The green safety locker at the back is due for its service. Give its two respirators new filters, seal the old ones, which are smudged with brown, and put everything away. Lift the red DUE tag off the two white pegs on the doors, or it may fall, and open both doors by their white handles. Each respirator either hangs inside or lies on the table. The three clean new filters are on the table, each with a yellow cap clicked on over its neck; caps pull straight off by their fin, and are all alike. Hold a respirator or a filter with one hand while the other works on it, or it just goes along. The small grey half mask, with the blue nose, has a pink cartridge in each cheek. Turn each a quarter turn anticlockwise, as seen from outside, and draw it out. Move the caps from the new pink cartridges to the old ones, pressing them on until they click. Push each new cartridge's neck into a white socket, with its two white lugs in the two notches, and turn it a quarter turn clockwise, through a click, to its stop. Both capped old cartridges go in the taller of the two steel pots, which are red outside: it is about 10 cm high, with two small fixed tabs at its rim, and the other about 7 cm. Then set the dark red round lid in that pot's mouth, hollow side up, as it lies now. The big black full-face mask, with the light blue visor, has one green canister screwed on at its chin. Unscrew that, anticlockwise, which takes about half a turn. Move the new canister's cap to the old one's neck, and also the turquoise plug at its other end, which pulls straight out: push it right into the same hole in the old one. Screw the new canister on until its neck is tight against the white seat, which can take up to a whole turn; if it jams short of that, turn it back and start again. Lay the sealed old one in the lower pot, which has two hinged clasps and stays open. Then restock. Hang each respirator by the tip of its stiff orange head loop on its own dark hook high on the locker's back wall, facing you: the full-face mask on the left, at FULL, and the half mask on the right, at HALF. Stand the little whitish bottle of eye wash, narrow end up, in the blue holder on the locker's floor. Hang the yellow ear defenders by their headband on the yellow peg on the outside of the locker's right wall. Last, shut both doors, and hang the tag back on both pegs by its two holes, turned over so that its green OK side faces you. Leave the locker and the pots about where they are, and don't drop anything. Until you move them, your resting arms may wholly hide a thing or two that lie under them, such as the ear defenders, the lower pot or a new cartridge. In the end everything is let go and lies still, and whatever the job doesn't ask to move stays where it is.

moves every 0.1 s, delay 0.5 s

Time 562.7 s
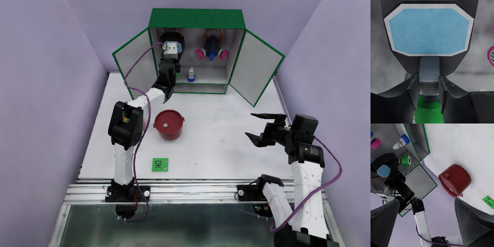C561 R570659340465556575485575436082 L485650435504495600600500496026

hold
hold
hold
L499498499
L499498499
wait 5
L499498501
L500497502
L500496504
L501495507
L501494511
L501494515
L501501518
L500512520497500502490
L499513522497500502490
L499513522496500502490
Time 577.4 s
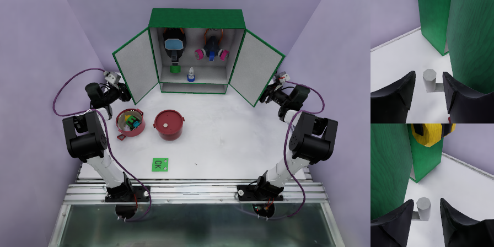C561 R594673400440508579579498561038 L433673405561509579579500439040

R500500500500500500495 L500498500501500500495
R500500500500500500495 L500498500501500500495
R500500500500500500495 L500498500501500500495
R500500500500500500495 L500498500501500500495
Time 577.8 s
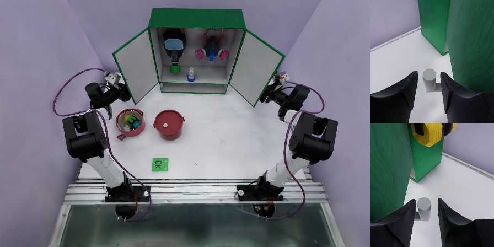C561 R594673400439508579579498561031 L433673405561509579579500438034

R500500500500500500495 L500498500501500500495
R500500500500500500495 L500498500501500500495
R500500500500500500495 L500498500501500500495
R500500500500500500495 L500498500501500500495
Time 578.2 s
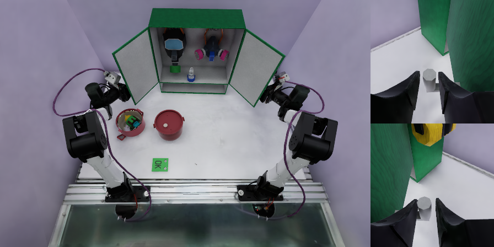C561 R594674400439509579579498561025 L433673405561509578579500438028

R500500500500500500495 L500499499500500500495
R500500500500500500495 L500499499500500500495
R500500500500500500495 L500500499500500500495
R500500500500500500508 L500500500500500500495
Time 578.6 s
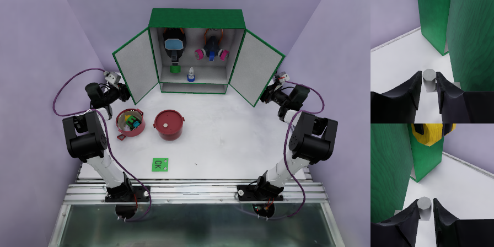C561 R594674400439509579579498561018 L433673405561509578579500438021

L500500500500500500495
L500500500500500500495
L500500500500500500508
hold
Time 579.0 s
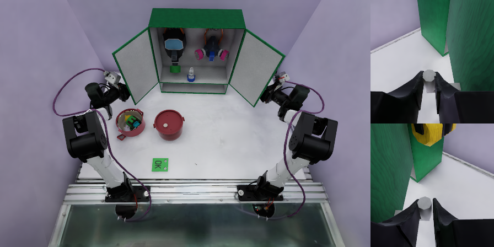C561 R594674400439509579579498561017 L433672405562508578579501438016

hold
hold
R499500498500501500500 L502500498
R497500496500503500500 L503500496
